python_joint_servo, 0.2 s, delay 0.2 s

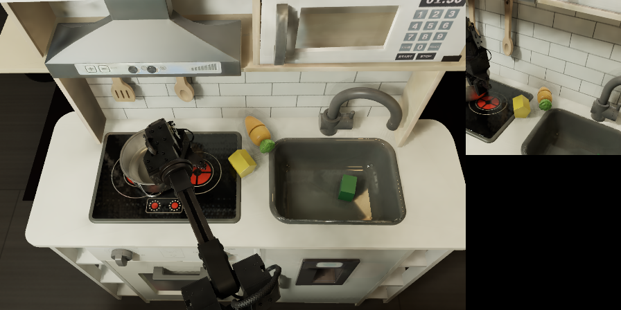R joints 22 19 -14 -9 75 42, 378 128 43, 20 -7 -98, 32 95 0, 9. Camera -5 16 727, 50 2 -86, -4 -100 -5
arm.servo_j([0.388, 0.340, -0.236, -0.163, 1.318, 0.737])
arm.gripper.move(0.009)

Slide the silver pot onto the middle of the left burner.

arm.servo_j([0.407, 0.347, -0.306, -0.160, 1.387, 0.736])
arm.gripper.move(0.000)
